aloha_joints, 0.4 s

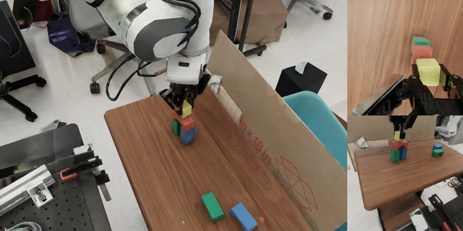R joints 19 26 -5 -114 4 140 86, 595 152 120, -1 2 -100, 97 25 0, 29. Camera 373 -326 727, 24 59 -77, 93 -38 0
[0.334, 0.460, -0.094, -1.981, 0.068, 2.439, 1.506, 0.34]

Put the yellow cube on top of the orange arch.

[0.348, 0.453, -0.107, -1.975, 0.039, 2.423, 1.560, 0.00]
